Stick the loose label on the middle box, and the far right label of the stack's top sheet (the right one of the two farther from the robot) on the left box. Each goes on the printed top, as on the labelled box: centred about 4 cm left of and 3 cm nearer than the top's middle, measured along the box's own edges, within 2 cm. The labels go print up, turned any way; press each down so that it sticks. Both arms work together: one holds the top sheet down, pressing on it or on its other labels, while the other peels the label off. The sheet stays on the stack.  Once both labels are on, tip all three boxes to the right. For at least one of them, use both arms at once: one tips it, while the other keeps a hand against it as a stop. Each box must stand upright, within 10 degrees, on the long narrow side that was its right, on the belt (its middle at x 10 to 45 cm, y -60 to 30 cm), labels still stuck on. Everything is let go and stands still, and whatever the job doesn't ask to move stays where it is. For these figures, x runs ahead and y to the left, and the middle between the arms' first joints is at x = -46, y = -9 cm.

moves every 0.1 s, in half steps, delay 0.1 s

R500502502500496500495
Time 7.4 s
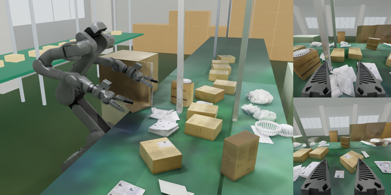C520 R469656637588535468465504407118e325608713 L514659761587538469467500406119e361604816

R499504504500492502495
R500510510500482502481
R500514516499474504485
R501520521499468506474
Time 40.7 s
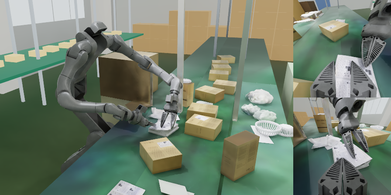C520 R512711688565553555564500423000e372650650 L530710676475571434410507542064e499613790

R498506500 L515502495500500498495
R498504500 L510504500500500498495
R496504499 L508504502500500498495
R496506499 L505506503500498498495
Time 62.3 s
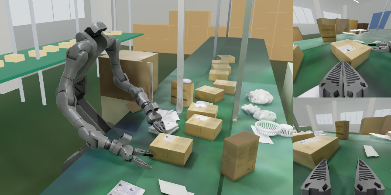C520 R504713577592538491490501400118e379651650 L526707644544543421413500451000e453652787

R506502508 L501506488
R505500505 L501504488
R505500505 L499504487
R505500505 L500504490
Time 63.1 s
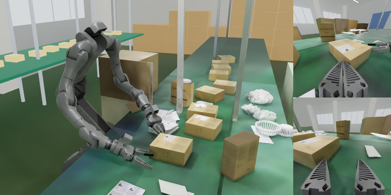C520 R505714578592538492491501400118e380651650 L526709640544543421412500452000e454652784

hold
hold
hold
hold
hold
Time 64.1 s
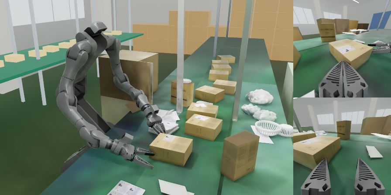C520 R506714579592538493492501400118e380651651 L526708639545542421413500451000e454652783

R503498507 L495502497
R499502506 L495500497
R497506505 L495500497
R495508505 L493500496
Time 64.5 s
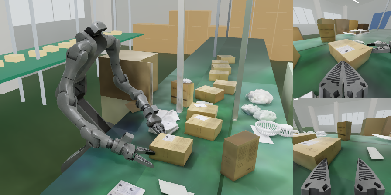C520 R507712580593537493492500400118e380651651 L526708638545542421413500451000e454652782

R495508505 L495502497
R495508505 L494502499
R495508505 L492502498
R495508505 L492502498
R495508503 L494502499
R495506503 L495500497
R495506503 L495500497
R497506503 L495500497
R495506503 L497498497
R495506503 L497494497
R494506501 L494482492
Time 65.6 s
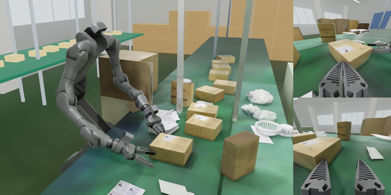C520 R507712580593537492492500400118e379652651 L526708638545542422413501450000e454652782

R494506499 L493472488
R493506494 L490460481
R493506494 L489454477
R494504490 L486446470
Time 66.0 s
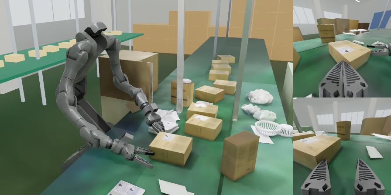C520 R506713579592537492491500400118e379651651 L524704637545543422413501450000e454652781

R494502488 L483442465
R495502487 L482440461
R497500487 L482444461
R497502485 L481446459
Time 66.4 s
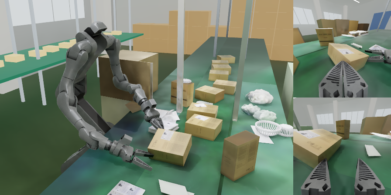C520 R504715577592538492492501400118e381651650 L522694631545543422413501450000e454652777

R497502485 L479450456
R500500484 L478456454
R499500485 L476458451
R499502485 L477464449
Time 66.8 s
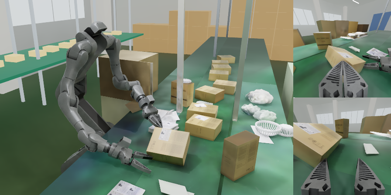C520 R503717574592538493491501400118e383651648 L518685623545542421413501450000e454651770

R500506484 L479470450
R473502482 L477478449
R448498478 L477482449
R453496481 L485492468
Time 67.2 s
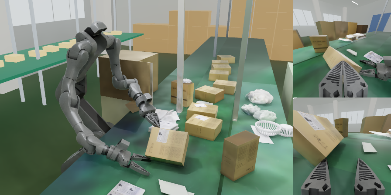C520 R499719572592538493492501400118e385650646 L514678613545542421413500451000e454649761

R446496494 L487496468
R432490501 L485496460
R444496501 L488500471
R453490510500500500482 L486504470
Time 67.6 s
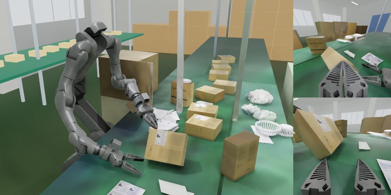C520 R489718571593537493492501400118e378650647 L510676605545541421413500451000e454647754

R453474516498500500482 L482504461e515480471
R456470531500500500466 L480508454e519476463
R464468539501502502478 L480510454
R478482524501502502489 L480514461
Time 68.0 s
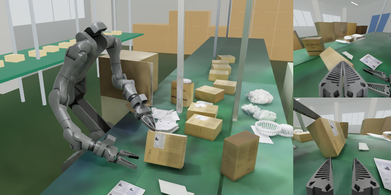C520 R483712575593537494493500400080e368649651 L507675597545541421413501451000e456643748

R486498509 L483516465
R491502496 L485518474e520478478
R496500493 L488518479e524478483
R496498493 L499504496
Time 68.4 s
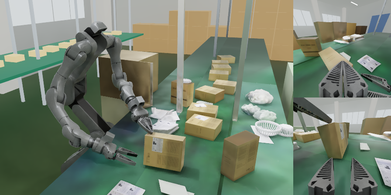C520 R481711578592538494493500400074e362648653 L503675589545541421413500451000e457639742

R496498493 L503490507
R497500495 L499482514
L496482518
L496490518e521502517
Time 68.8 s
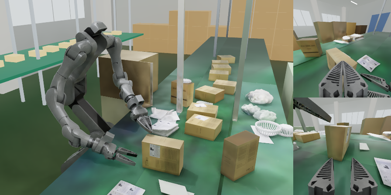C520 R480710578592537493493500400074e362648653 L502673590545542421413501451000e458638742

L498494516e525500516
L509490514
L506492512
L500494510
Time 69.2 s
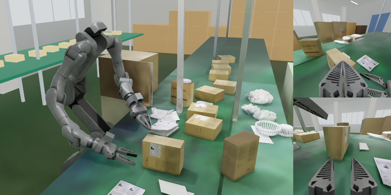C520 R480710578592537493493500400074e362648653 L501671592545542421413501451000e461639744

L498496510
L498496510e518498510
L498498508e522494509
L509496506
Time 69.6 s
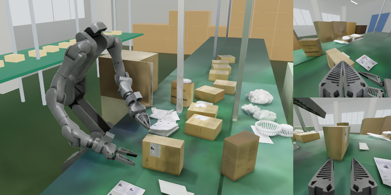C520 R480710578592538493492500400074e362648653 L499670594544543421413500451000e462639745

L510496502
L504498501
hold
hold
hold
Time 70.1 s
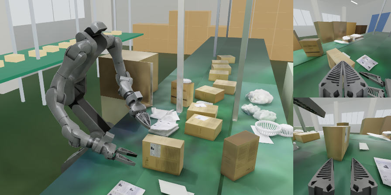C520 R480710578592538493492500400074e362648653 L500670594545542421413500451000e463638745

hold
R500498502500500500495 L496488518
R501496506500500500495 L490478533
R503494513500498500475 L488478553
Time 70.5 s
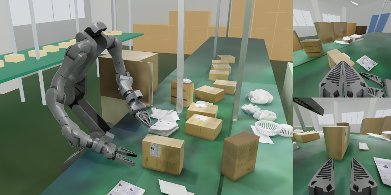C520 R480710578592538493492500400071e362648653 L500667596545542421413500451000e463639747

R504492519500498502479 L491480568500498500500
R504492519500498502491 L492484568
R503494523500498502477 L502498570502494500500
R505494524500498502476 L514506573502492500500
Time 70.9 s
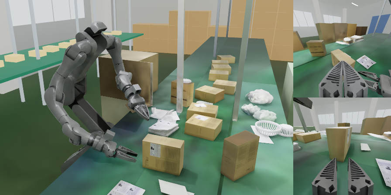C520 R481709581592538494493500400041e360647655 L499662608546541421414500449000e461644756

R506492528501498502488 L515510575502492500500
R504496519 L509512549
R509490533500500502486 L511512550500494500500
R517482549500502502485 L519510562500492500500
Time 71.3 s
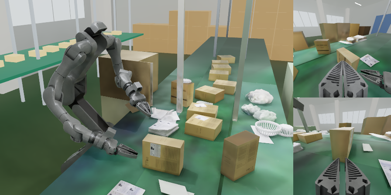C520 R482707585592539494493500400017e357646657 L502662619550541424416501445000e459648765

R520480564500500502493 L524512575500490500500
R512492546500500502506 L513512550502494500500
R516488547500502500500 L509514549502494500500
R523482559500504498500 L515510559500492500500
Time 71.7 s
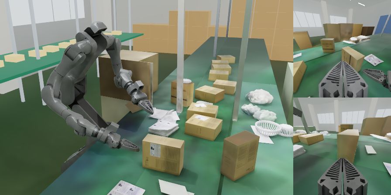C520 R485703593592539492492500400000e352646662 L505663631554540426419501441000e457651773

R528476572 L520512572500492500500
R519486552500502500500 L515510551
R524486549 L513510550502494500500
R532486557500502500500 L515508559500492500500
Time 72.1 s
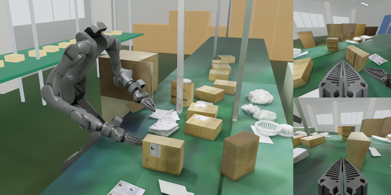C520 R490699603592538490489500401000e350645668 L509664642558540429422501437000e454652782

R540480565500502498500 L518512572500492500500
R527486545 L511512550
R531490542 L510510547502494500500e474504533
R544492551 L515508559500492502500e468502540
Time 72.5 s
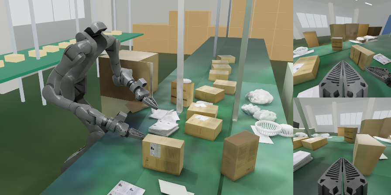C520 R496696613592538489488501401000e350646673 L513664653562539432426501433000e451652791

R554484558499500498500 L518510572500492500500
R540484538 L509510549
R543488535 L510510547502494500500
R554490543499498498500 L517508559500492500500
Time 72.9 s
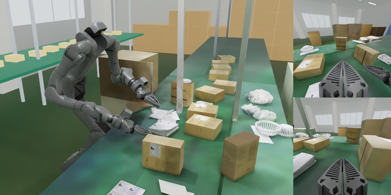C520 R504695622592538488487500401000e353647676 L517665664565539435429501430000e447651800

R562486551 L519510570500492500500
R544488533 L508510547
R546488533500498498500 L506510545500496502500
R554490541 L514508557500492502500e466490539
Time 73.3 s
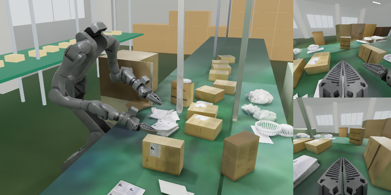C520 R512695630592537489488501401000e358650678 L521666676569539438433501426000e443649808

R562488549499496498500 L515512567500492500500e461486546
R544488531 L508510547
R544490531 L509510549502494500500
R554492541 L515506561500492500500
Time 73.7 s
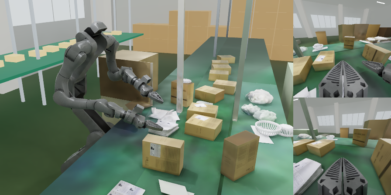C520 R521694638593536491490501401000e364652679 L524667687572538442437501423000e438647816

R562490549 L515510567500492500500
R546488531499498498500 L506512545
R546488533 L506512545500496502500
R554490541 L513508558500494502500
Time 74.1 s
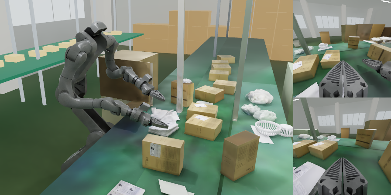C520 R531693646593536491490500400000e370654681 L528667698575538446441501419000e433643823

R562488549500496498500 L513512567500492502500
R544488531 L505510542
R544488531 L509514541500494500500
R554490543 L522512554500490500500
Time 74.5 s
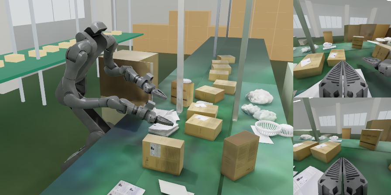C520 R539693654593536493492501400000e378655683 L531668709578537449445500416000e429638829

R562488551499498498500 L528518566500488500500
R546488533 L515516542500492502500e472494506
R546486533 L521524536501488502500e478510489
R554486541499498498500 L539526544502482500500
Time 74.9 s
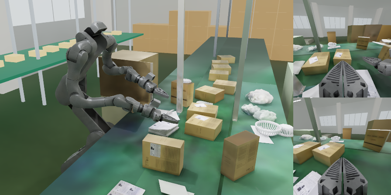C520 R548692662593536493492501400000e385655685 L536669719581537455451500413000e425636831

R562486551 L551526553500478498500
R546488533 L539514536500484498500
R546488533499498498500 L543520526500482498500
R553490537 L555528527500476498500
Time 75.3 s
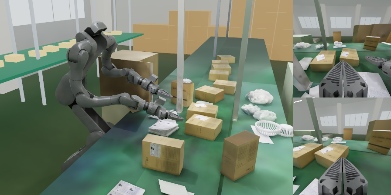C520 R557692670593536494493501400000e393655688 L544674727586537465462500407000e423640827

R556486540499496496500 L562526527500474498500
R551492526 L565524519500474498500
R546502515 L569528514500472498500
R541502509 L562524508499474496500
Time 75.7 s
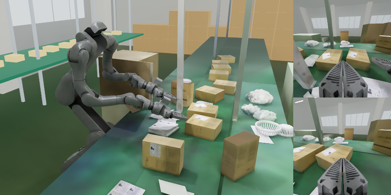C520 R566694675593535495495501400000e401653689 L555680731591537481479501402000e427647816

R534500506 L564522507499474496500
R530500503 L568528508500472498500e525532401
R524500502 L561524504500474498500e518526404
R516492502 L553526500498478500500
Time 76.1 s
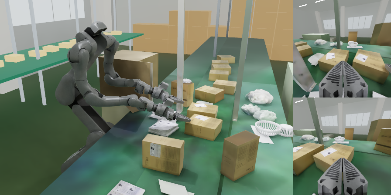C520 R571697676593535495495501400000e406652689 L567686733594535498497501400000e433653801

R510488502 L553524502499480498500
R508488502 L547518503499484498500
R506490501 L537516500500490498500e511504445
R506488501 L530516503500494498500e500502455
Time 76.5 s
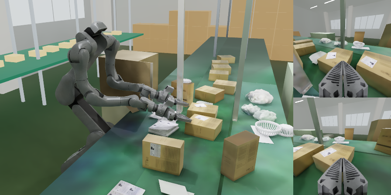C520 R572697676594535495495501400000e407652689 L577691734594534510510500400000e438655788

R506488501 L519520496
R504492501 L517514498
R504494501 L515508499502498500500
R502496500 L511506498e500500482
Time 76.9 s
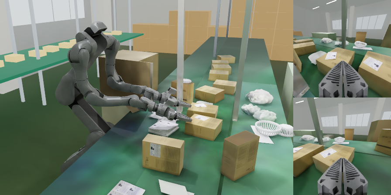C520 R572696676594534495495501400000e408652689 L581694734593534511512500401000e439655783

L510506502e496500483
L507510497
L509508498
L510506500
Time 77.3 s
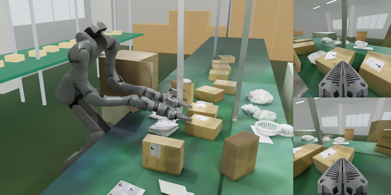C520 R573696676594534495495500400000e408652689 L582695734593534512513500401000e440655781

Re498502489 L508506500
Re498502489 L504504499
hold
hold
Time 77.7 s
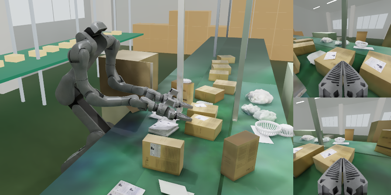C520 R573695676594534495495500400000e408652688 L584696735593534512513500401000e441655780

hold
hold
hold
hold
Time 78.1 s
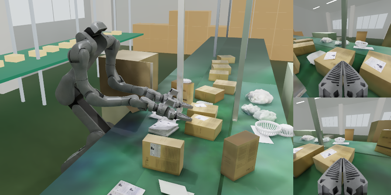C520 R573695676594534496495500400000e408652688 L584696734593534512513500401000e441655780

hold
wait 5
R499508504500502500500
R501516506
R498516508
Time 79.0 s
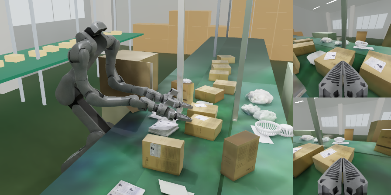C520 R572697676594534495494500400000e408652688 L584696734593534512513501401000e441655780

R496510501
R494510501
R492514500
R492516500
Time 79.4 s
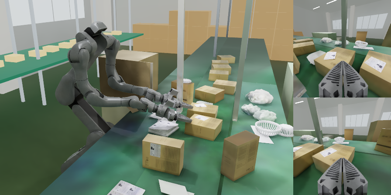C520 R572698677594533495494500400000e408652688 L584696734593534512513501401000e441655780

R490518500
R487522501
R487526501
R487524501
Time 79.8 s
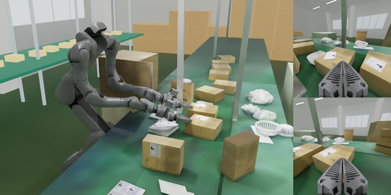C520 R572698677595532494494501400001e407652688 L584696734593534512513501401000e441655780

R489524502
R489524502
R489524502
R489524502
R489524502
R489524502
R489524502
R486528499
R484530496
R482530490501502506500
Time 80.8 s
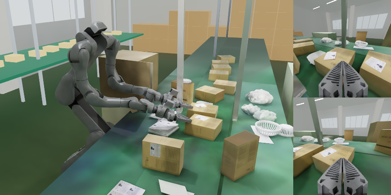C520 R572698677595532495494501400001e407653688 L584696734593534512513501401000e441655780

R479530485501502506500
R474528478501502506500
R471528473501500506496
R469530472501502506500
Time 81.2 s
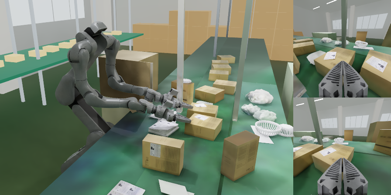C520 R571697675595532495494501400001e405653688 L584696734593534512513501401000e441655780

R469530472499506506500
R469532472499508506500
R470534470501506506500
R470534470501506506500
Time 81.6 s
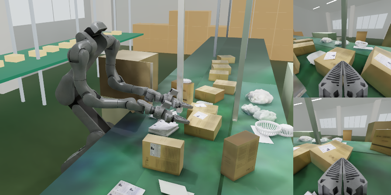C520 R568698670595532492491501400000e403654687 L584696734593534512513501401000e441655780

R470536470501508506500
R471538473499508506500
R473538475499506506500
R474540478501506506500
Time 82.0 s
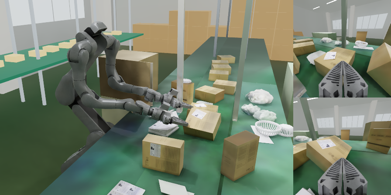C520 R564699665594532488487501401000e401654687 L584696734593534512513501401000e441655780

R474544478501506504500
R476544480503508513500
R479544485503506523500
R484540490506506528500
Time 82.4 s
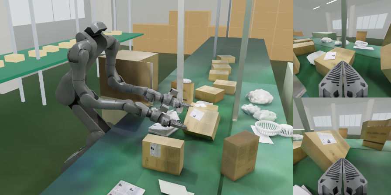C520 R561704660592536483482500402000e400654688 L584696734593534512513501401000e441655780

R489536493506504526500
R494530492507504524500
R497524485507504524500
R500520482505504522500
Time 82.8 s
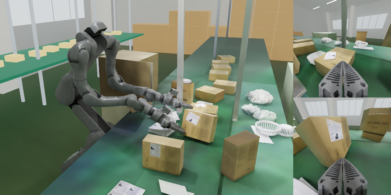C520 R559712658583553482479500402000e405653688 L584696734593534512513501401000e441655780

R500520482506502520500
R499522487506500520500
R500522490504500517500
R486504489502500509500
